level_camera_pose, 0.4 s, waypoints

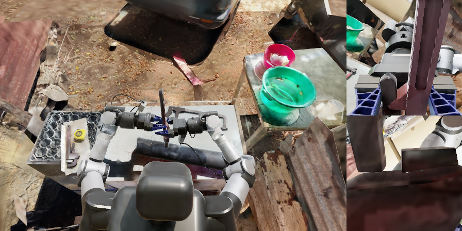R -81 902 379, -98 16 -7, -2 -49 -87, 79. L -38 875 397, 100 0 -3, -3 -53 -85, 56. Camera 1208, 0 89 45, 100 0 0
R480726345402516493498451413079 L491719349600500497497447415056

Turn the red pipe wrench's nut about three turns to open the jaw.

R483724342402516492499452412078 L491719349600500496497447415040
